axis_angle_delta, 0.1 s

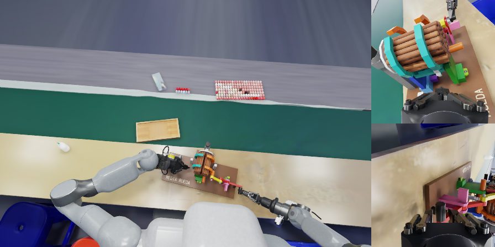R 269 -268 54, 40 78 -48, 9 49 87, 33. L 368 28 98, 11 -72 -68, -90 21 -37, 0. Camera 69 37 1256, 44 2 -90, 8 -100 1

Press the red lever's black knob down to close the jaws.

right position: 0.0 0.0 0.0; rotation: -0.65 -0.63 0.43 0.1; gripper: 3.4
left position: -0.1 -0.1 0.1; rotation: -0.59 0.02 -0.81 0.2
